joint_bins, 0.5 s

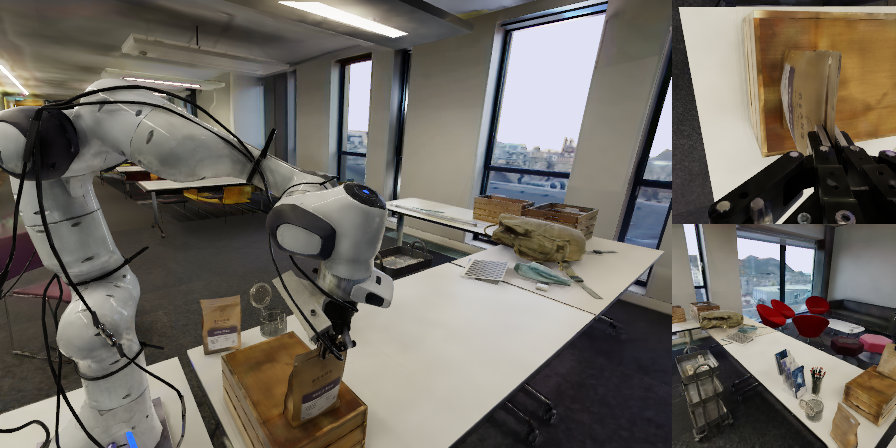R joints -13 -11 -33 -128 7 108 -45, 334 -286 312, 0 28 -96, 2 96 28, 5. Camera 14 -739 717, 58 77 -26, 80 -59 3

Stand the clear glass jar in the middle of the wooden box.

127 125 129 138 126 116 132 218
